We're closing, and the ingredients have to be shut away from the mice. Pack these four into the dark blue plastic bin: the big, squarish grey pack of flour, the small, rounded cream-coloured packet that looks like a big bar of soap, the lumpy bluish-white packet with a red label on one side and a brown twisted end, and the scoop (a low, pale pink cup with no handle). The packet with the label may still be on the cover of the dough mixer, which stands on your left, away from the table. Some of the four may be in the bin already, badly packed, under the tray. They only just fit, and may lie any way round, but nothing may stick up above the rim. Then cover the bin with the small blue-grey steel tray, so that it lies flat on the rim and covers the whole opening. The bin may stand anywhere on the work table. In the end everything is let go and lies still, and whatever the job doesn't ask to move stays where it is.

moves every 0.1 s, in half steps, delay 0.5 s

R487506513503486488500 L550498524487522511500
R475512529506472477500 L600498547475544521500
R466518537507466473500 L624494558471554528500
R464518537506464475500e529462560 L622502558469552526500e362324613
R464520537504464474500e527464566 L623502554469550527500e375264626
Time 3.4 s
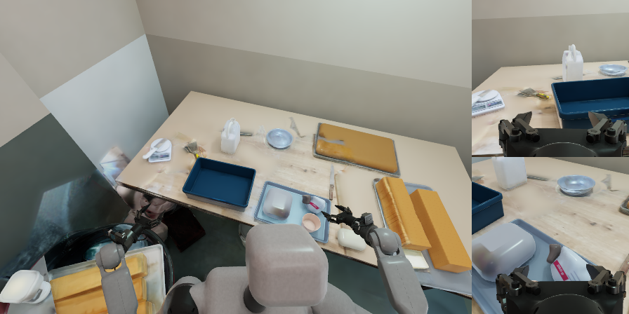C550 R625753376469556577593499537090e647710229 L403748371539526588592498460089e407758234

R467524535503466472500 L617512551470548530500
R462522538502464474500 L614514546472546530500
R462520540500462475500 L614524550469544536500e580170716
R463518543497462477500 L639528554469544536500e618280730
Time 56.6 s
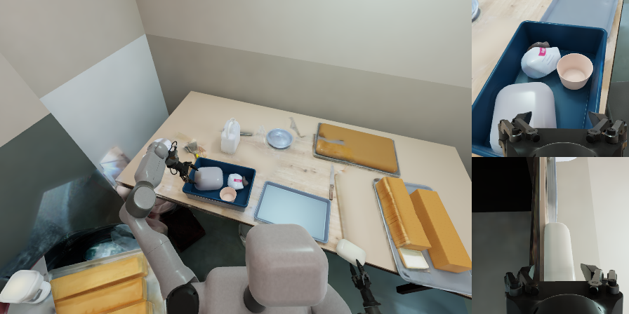C550 R660797321487497599500400497074e626726207 L447756422559581500501499400090e412675332

R501496506500500500460
R499500504500500500460
R498500501500500500461
R498498500500500500462
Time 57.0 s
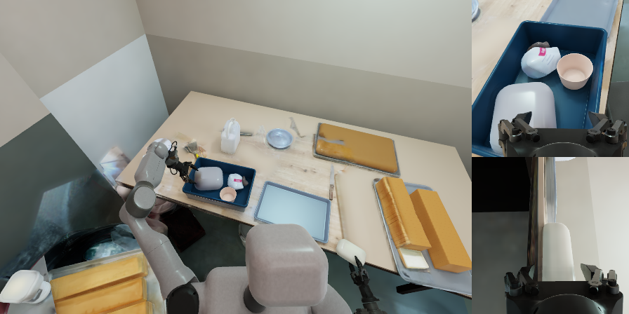C550 R659797324486498599501400498065e629725209 L447756422559581500501499400090e412675332

R500498500500500500462
hold
hold
hold
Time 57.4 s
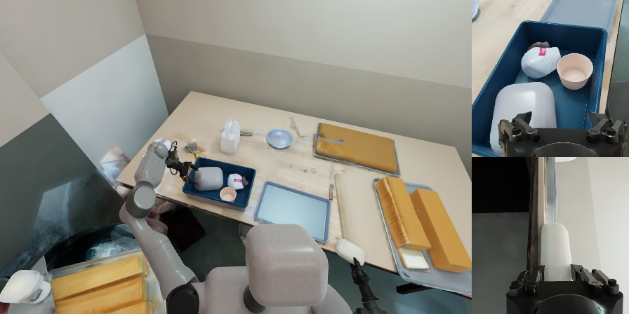C550 R659797325486498599500400498039e629725210 L447756422559581500501499400090e412675332

hold
R499470504
R496440507
R485414519501498502490
R473406528499496506490
R442418552494490515490
R418434569491484522490
R395448586487478530490e544434539
R387454592488474532490e556440559
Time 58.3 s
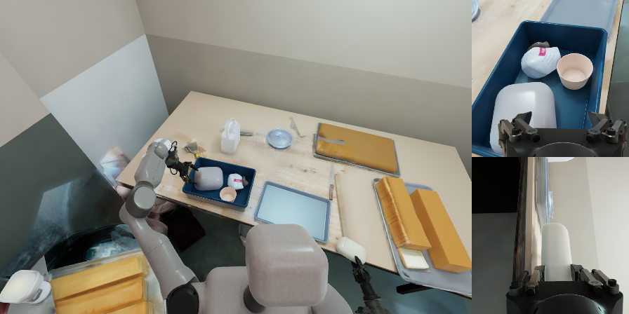C550 R658788327486498599501400498038e630718208 L447756422559581500501499400090e412675332

R376462596486472532490
R377464594485474529490
R373462591483474527490
R372464589483472527490
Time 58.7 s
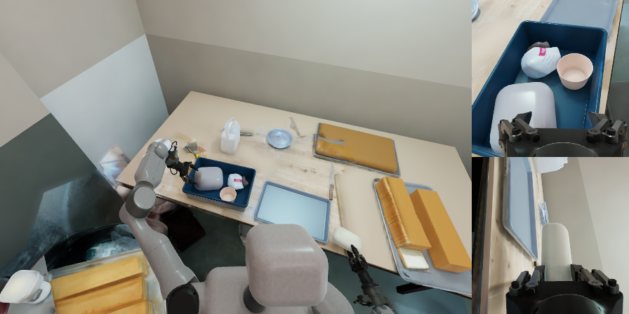C550 R648775337480501598514401504038e632706208 L447756422559581500501499400090e412675332

R370462588484472525490
R370464588484474525490
R367464583482474522490
R364466579479474518490
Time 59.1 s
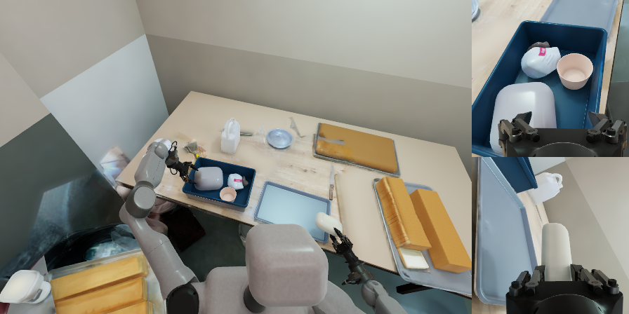C550 R626768356464505593534408518038e642698220 L447756422559581500501499400090e412675332

R363464576480474516490
R359464573480474516490
R358466569479476511490
R354466568479476509490
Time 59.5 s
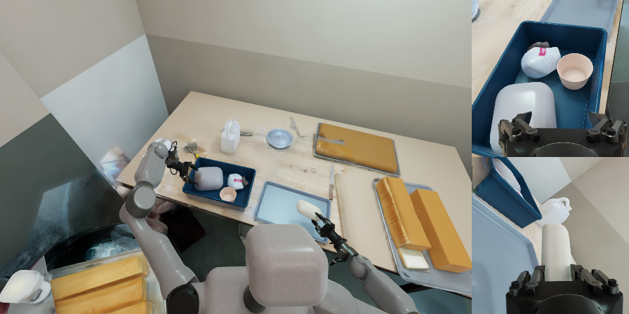C550 R600762375446510584546421539038e651696238 L447756422559581500501499400090e412675332

R350466561480476507490
R351470557476476505490
R348470552475476502490
R348470552477478501490
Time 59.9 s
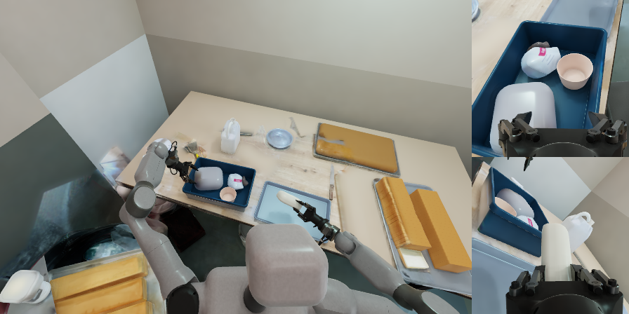C550 R575757389434519572547435560038e656699258 L447756422559581500501499400090e412675332

R345474545476478496490
R344478541475478494490
R341476536475480492490
R340480534476482488490
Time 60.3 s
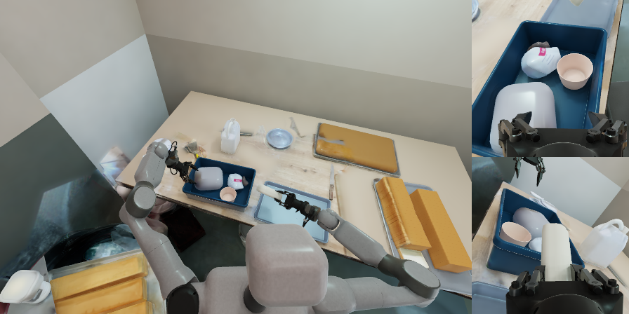C550 R548754400424529557539451577038e655702284 L447756422559581500501499400090e412675332

R339482527477482486490
R339482527477482486490
R338484523477484484490
R338488523478486480490
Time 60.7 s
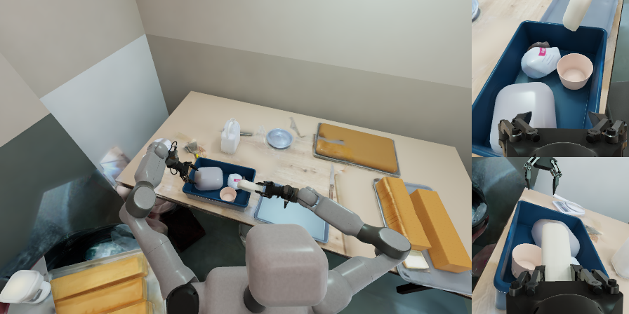C550 R523753407419541543529465589038e646701310 L447756422559581500501499400090e412675332

R342488518478488478490e315444587
R346488517480488481490e303444566
R386492514487490485490
R421494512493496488490
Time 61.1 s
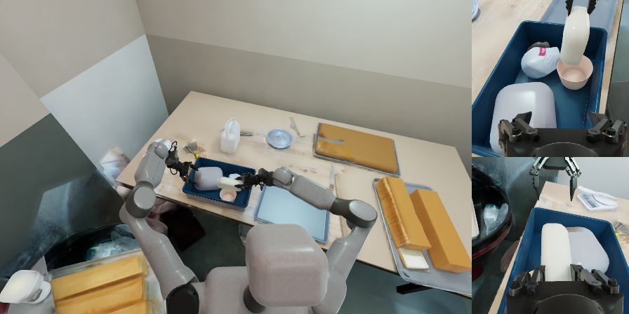C550 R491752413421558522516484597038e619694339 L447756422559581500501499400090e412675332

R463496508497498495490
R485494505
R501496504
R503498505
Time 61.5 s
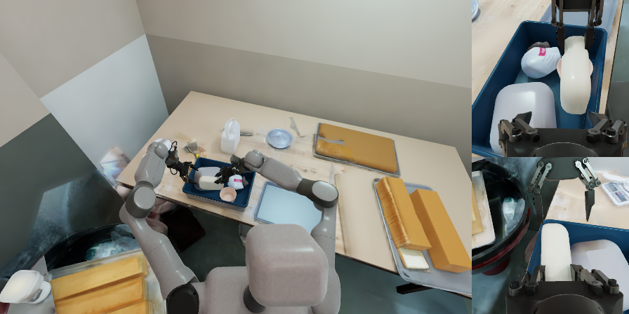C550 R466752415428569508508496600038e591687352 L447756422559581500501499400090e412675332

R503498505
R501498504
hold
hold
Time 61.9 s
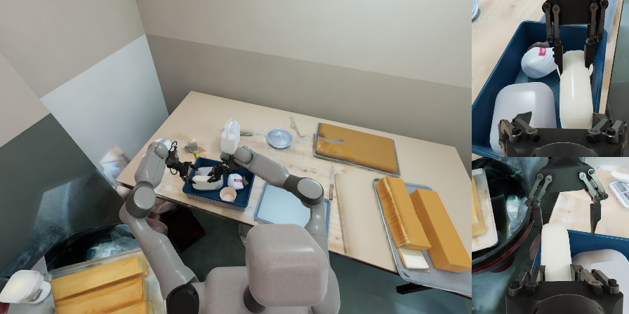C550 R459751416430571505506498600038e579685354 L447756422559581500501499400090e412675332

hold
hold
R500530500
R501564502
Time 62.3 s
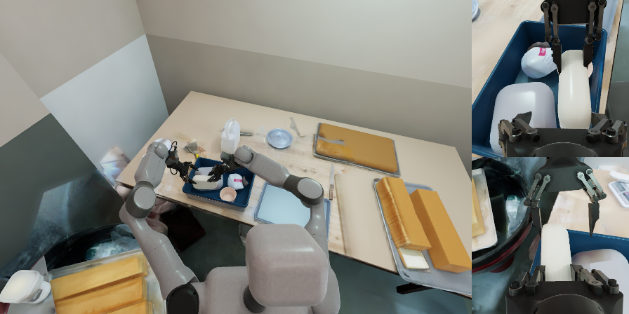C550 R459751417430571505506498600038e579685354 L447756422559581500501499400090e412675332

R504588499
R503590497
R500584498
R500582498
R501572496
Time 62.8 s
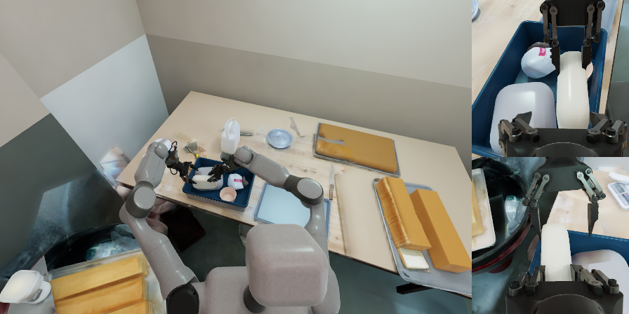C550 R459756418430571506506497600038e579687355 L447756422559581500501499400090e412675332

R501560496
R499544498
R500536498
R500524500
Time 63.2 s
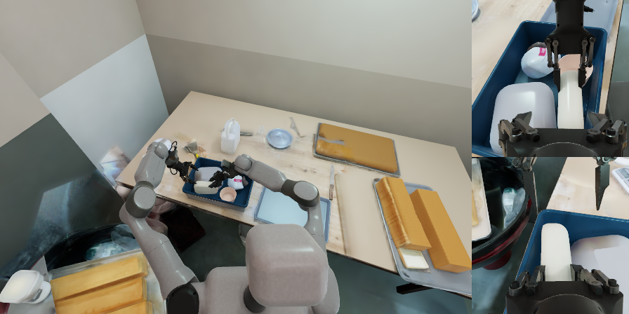C550 R459770418430571506506498600038e578694356 L447756422559581500501499400090e412675332

R500518498
R499508498500502500520
R499504498500500500520
R501504496498500500518
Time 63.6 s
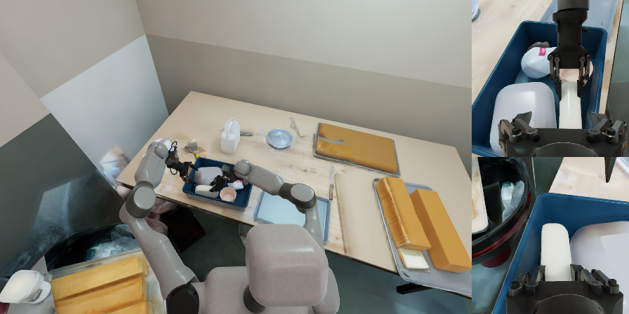C550 R459780417430571505506498600038e577700356 L447756422559581500501499400090e412675332

R502506499499500498506
R502506499
R500506498
R502506499
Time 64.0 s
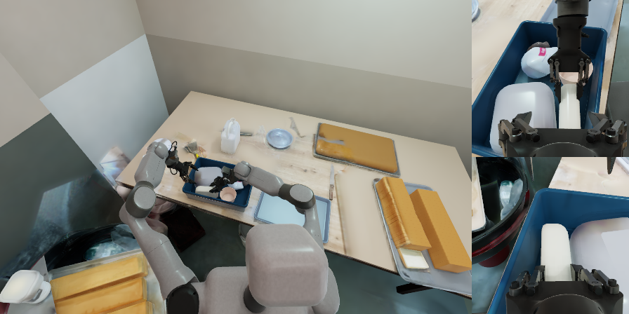C550 R459782417430571506506498600051e577701356 L447756422559581500501499400090e412675332

R502504499
R500504498
hold
hold
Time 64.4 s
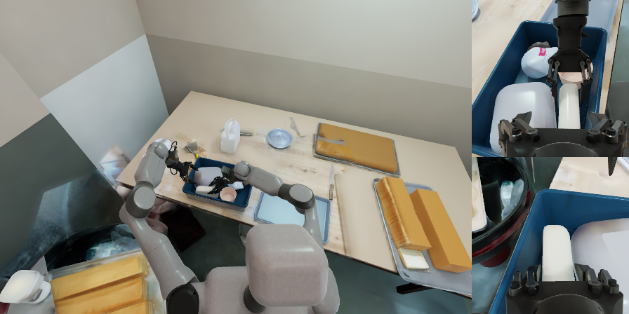C550 R459782417430571506506498600056e577701356 L447756422559581500501499400090e412675332

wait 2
R516482500
R533464500
R555438503
R565424505
R580418503501506502500
R590420501499510504500
R612442496497520505500 L509500496500496502500
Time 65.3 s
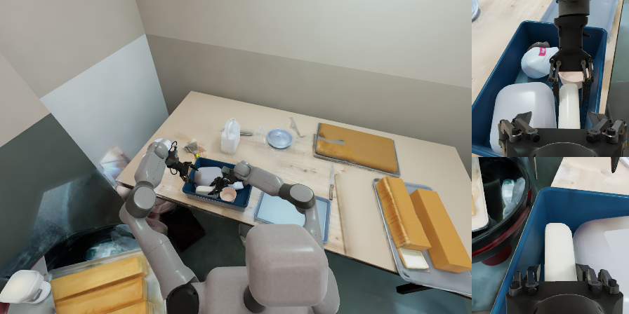C550 R462781416431572505505499600056e580699355 L447756422559581500501499400090e412675332

R627460495497530505500 L516500492500492502500
R643478487493536504496e634474429 L548496470495478503489
R647480486492540506500e629472418 L575496452492462506489e473428440
R654488485495542505494 L612496428489454504480e470424427
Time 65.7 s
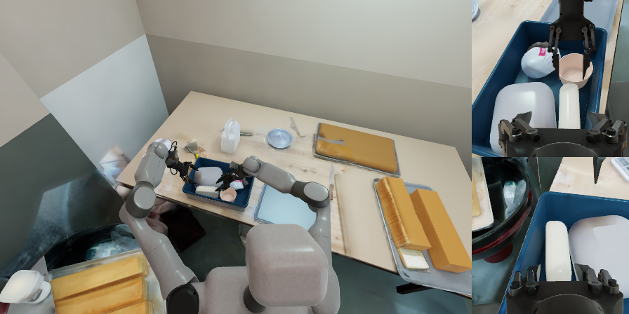C550 R473769416431572506507499600056e591692353 L447756422559581500501499400090e411675332

R650492482494542507500 L627500415489448502486
R649494480492544508495 L631512408490446498478
R650494484494546509500e592494388 L635512407492448492485
R648494484496546509495e581492384 L633522408493452486480
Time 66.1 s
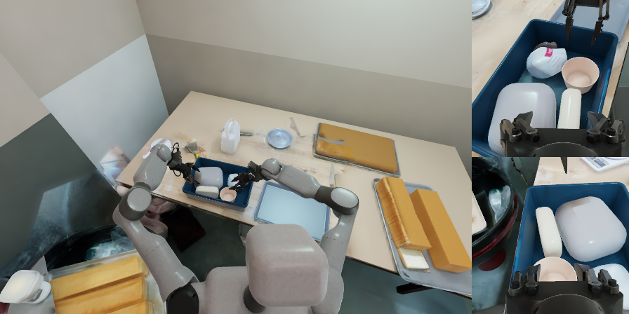C550 R497762414431570518528503596055e614688342 L452756421556582508516498401084e409669327

R648496482496546507500 L632528410496454483487e501500502
R646498482496546509495 L628540411497456479488e515504524
R644502481495548511500 L624548412497458477494
R646508482495550511495 L621556414494460472495
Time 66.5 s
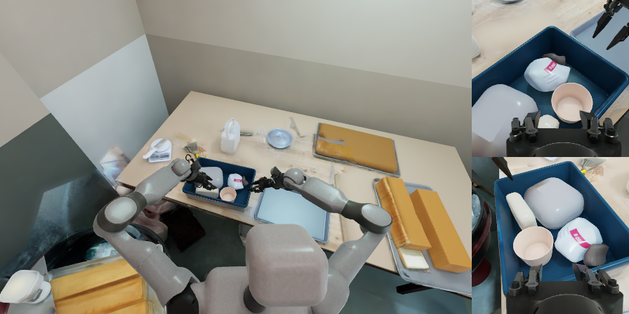C550 R529762411437569537558510581048e638689321 L479756406549583529560492420056e403659315

R644510481497548514500 L621558414495462468500
R644512481497548514500 L602566434496470472500
R646516482499550512500 L587576447495480478500
R642516481499548512500 L558578481496490489500
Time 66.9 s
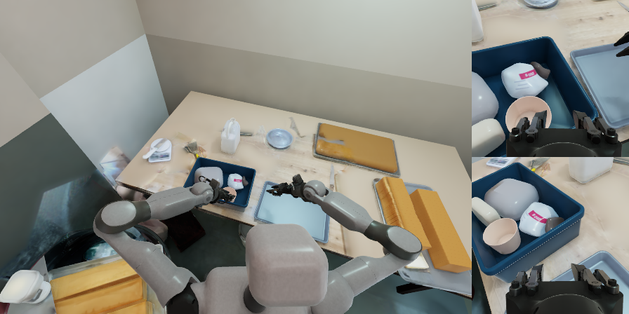C550 R559762409449567553580515558044e651692299 L504762393548574547582481447041e405662319

R641520478499548514500 L541580500499498496500
R642522481501548515500 L521560515e529552532
R643526479501548513500 L512544509
R645530477501546513500 L504518507
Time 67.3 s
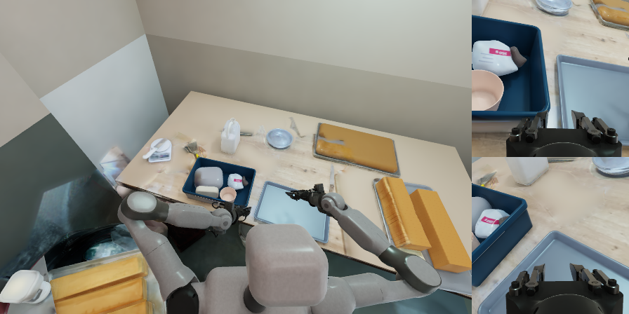C550 R587765406464565567593522528041e656701277 L524774381550565557587463467038e414673333

R645532477501546513500 L503504505
R639538478501542513500
R625542476502536511500
R598552476501524506500
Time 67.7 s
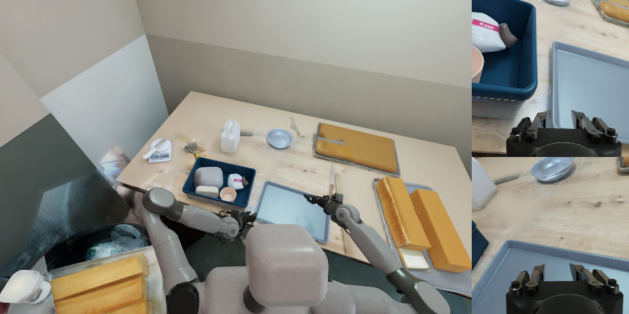C550 R615769403482563576595530497041e656708260 L530787381550565557586461468038e422683341

R575560477499514504500
R549550483498506501500
R534536488
R515516495
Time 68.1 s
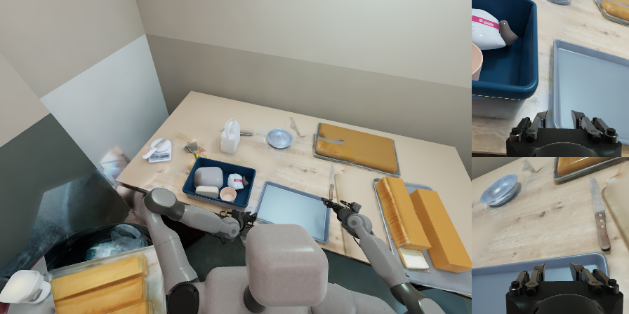C550 R642776399499561579588538472041e655711251 L531788381550565557587461468038e423684342

R507506498
hold
hold
R499522506 L502524500
